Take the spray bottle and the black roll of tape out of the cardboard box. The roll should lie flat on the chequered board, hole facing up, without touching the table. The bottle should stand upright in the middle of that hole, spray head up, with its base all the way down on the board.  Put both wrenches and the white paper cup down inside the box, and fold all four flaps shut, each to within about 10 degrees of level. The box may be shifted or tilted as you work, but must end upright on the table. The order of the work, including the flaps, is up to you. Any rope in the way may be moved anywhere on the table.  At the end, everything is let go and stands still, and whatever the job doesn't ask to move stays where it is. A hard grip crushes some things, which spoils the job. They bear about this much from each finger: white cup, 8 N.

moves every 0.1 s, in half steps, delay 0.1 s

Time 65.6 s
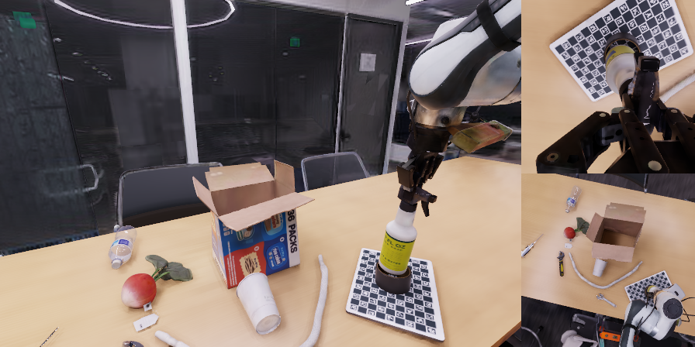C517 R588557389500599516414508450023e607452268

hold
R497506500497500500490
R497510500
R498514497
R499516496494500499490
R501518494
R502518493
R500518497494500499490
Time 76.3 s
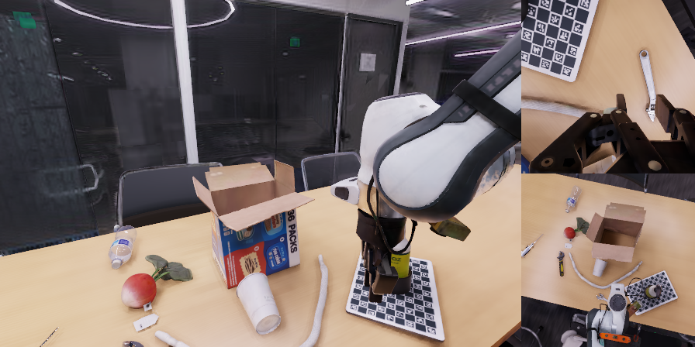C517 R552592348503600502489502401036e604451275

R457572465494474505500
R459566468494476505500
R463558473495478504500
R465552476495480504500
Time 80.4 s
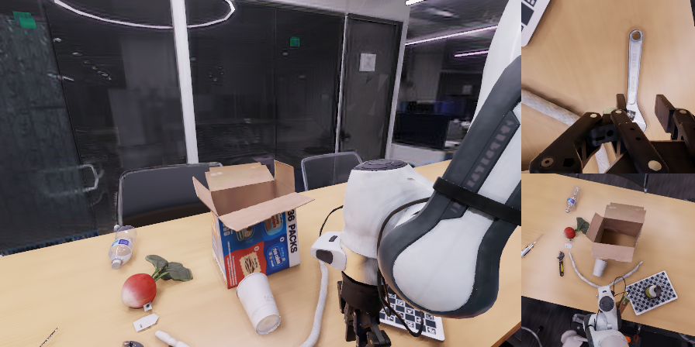C517 R545613339502600501512501401036e594454297

R488556497495502504500
R483554498496502505500
R480546500496502505500
R478540504
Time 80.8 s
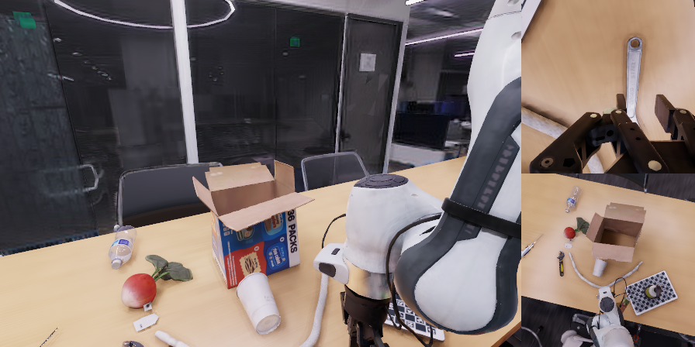C517 R546618338502600500512500401036e592456303

R479536506
R479534506
R479534506
R481536504
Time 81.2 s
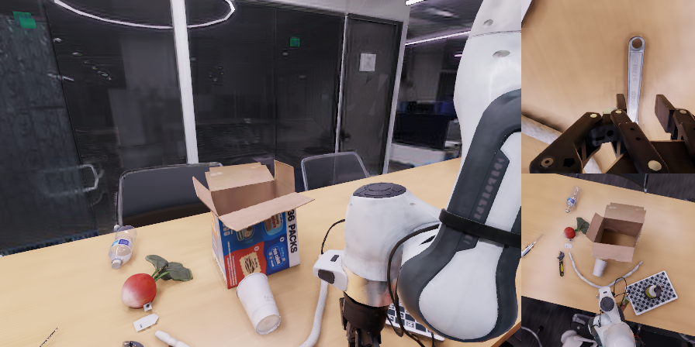C517 R546621338502600500512500401036e589458307

R481532504
R482526503
R484520505
R484516505
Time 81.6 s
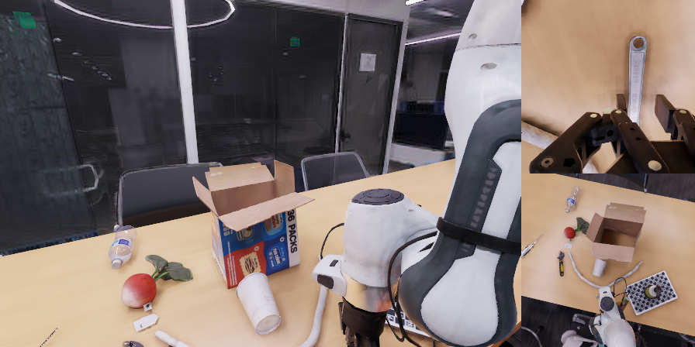C517 R545624338502600500512499401036e587460309

R484514505
R484514505501500504464
R485514504500500503464
R491512502498500501468
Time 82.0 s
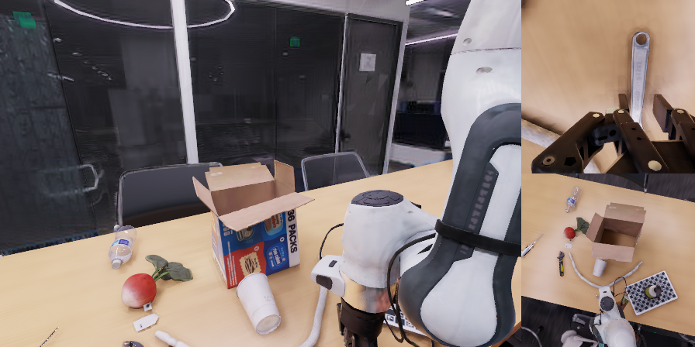C517 R544625339501600500512500401022e587460310

R494506502498500501478
R498500501500500500486
R500500500500500500486
R500500500500500500486
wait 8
R500460500
R500420500
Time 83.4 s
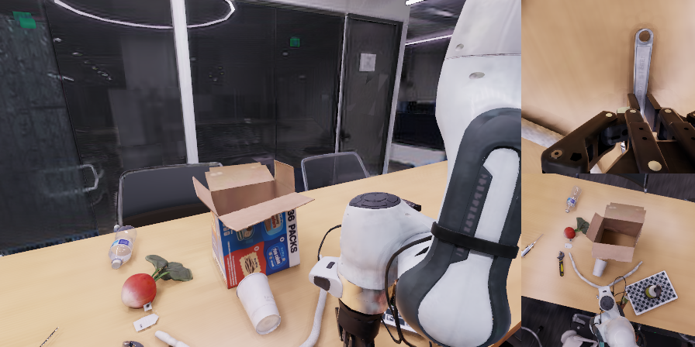C517 R543625339500600500512500401014e587460309

R502382503
R513352510
R519336518505494496490
R520332520506490495490
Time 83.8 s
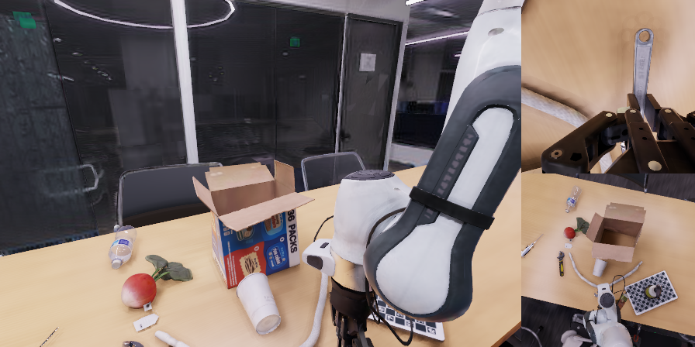C517 R539611340499600497510497401014e593455298

R510332530506488498490
R496334538504486499490
R482336543503484500490
R473338547501484502490
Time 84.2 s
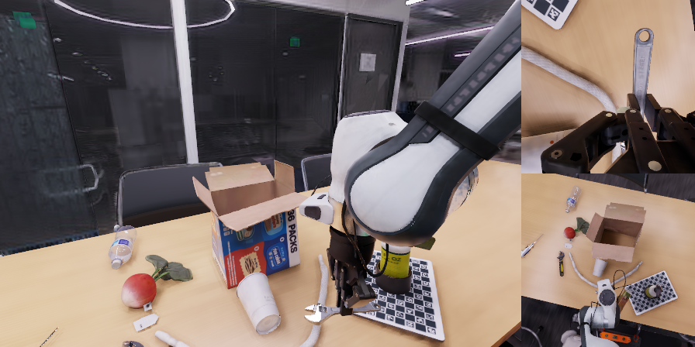C517 R538589347501600502515501401014e601451278

R469342548498484501490
R465344551498482501490
R465352556498480501490
R465360563497480500490
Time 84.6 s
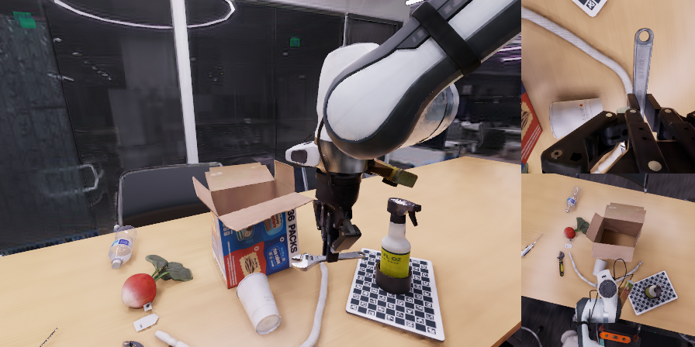C517 R532567356499600503521503402014e604451273

R459376573497480500490
R452390580496480498490
R448418581496480498490
R447440579494482499490
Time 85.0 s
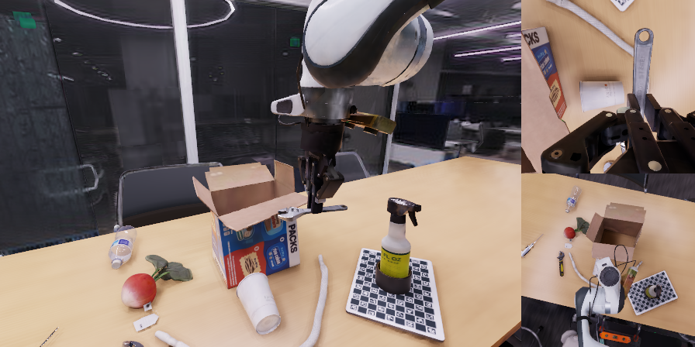C517 R525549368498600506528506404014e603451277

R448456574492482499490
R446466572492484499490
R445470573493484498490
R442472576494484499490
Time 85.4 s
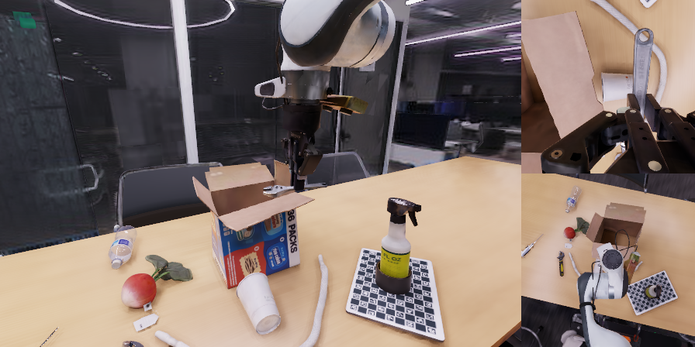C517 R518544381498600506533506406014e598452290

R455478553494486499490
R453480555493486500490
R452480556493484500490
R445478566494482499490
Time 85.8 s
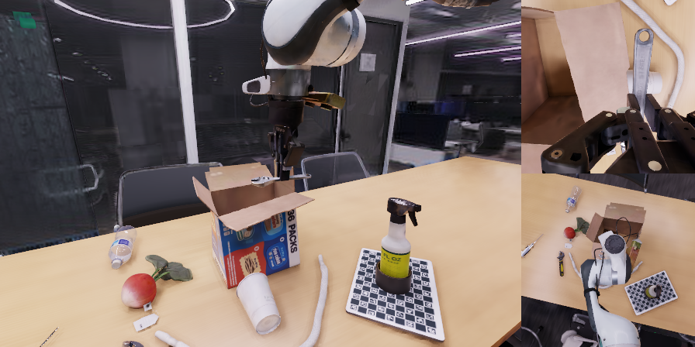C517 R512544390498600506536506407014e595455300

R451480551494484499490
R445482553494484499490
R442480556494484502490
R437478562494484502490
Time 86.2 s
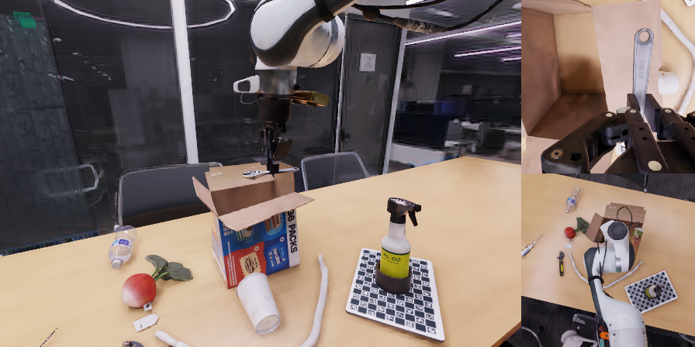C517 R507543401498600506539506408014e591459310

R444478549494484502490
R442482553496484501490
R440484557496484501490
R438484561496484501490
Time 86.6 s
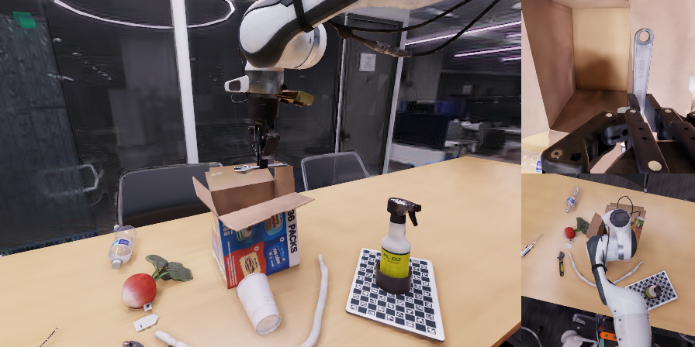C517 R500543410498600507543507410014e586466320

R438504561494484499490
R441524561494484499490
R452522543494486499490
R463540527494488499490
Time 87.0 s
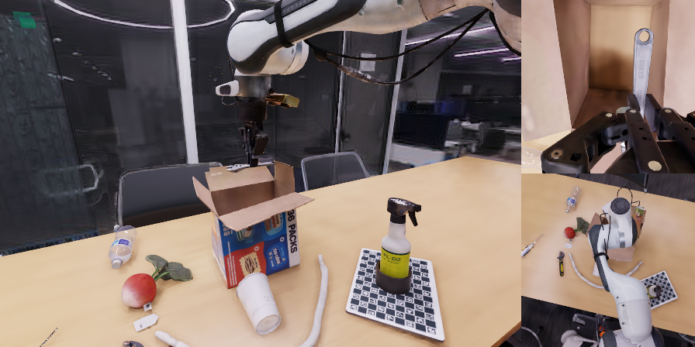C517 R494547420498600506546506411014e580475329

R474552515494488499490
R481548504494490499490
R484556502497490500490
R483562500498490501490
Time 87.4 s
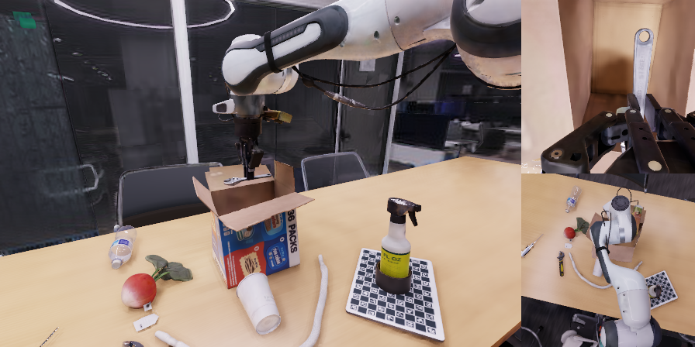C517 R492558423500600504547503412014e576482335

R484566499500490500490
R486574495500492500490
R490578493500492500490
R493572490501492502490
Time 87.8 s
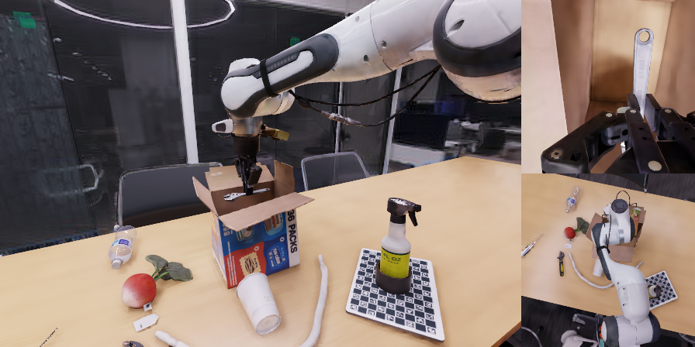C517 R491571424501600504548503412014e575486337

R494572489501494502490
R494572489501494502490
R493564488
R493568488
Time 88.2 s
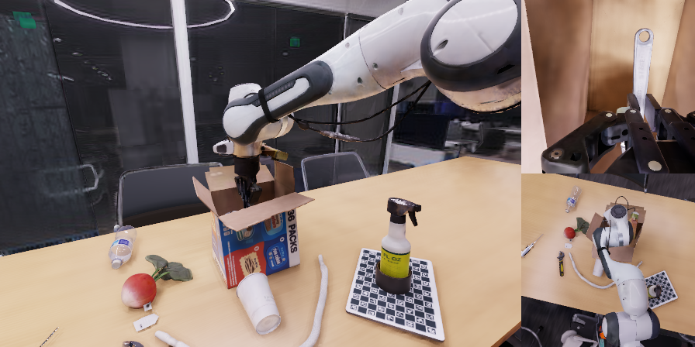C517 R491585425501600504549503413014e574490339

R493570488
R494562489502496503490
R493566490
R494568492504498502490
